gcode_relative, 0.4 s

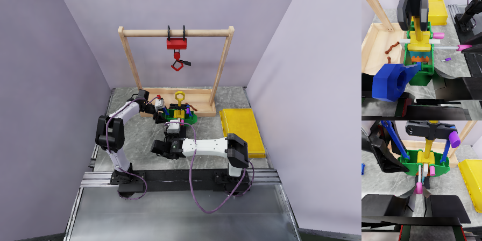R 218 31 200, 96 -6 -28, -4 -100 6, 16. L 342 78 169, -5 -94 -34, -100 5 0, 70. Camera -184 0 968, 53 -1 -85, -1 -100 0

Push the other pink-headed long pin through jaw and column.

T1 G91 G1 X-0.4 Y-0.3 Z-0.8 A0.0 B0.0 C0.0 S0.0
T2 G91 G1 X-1.5 Y-0.8 Z-0.1 A0.2 B0.4 C0.1 S28.3
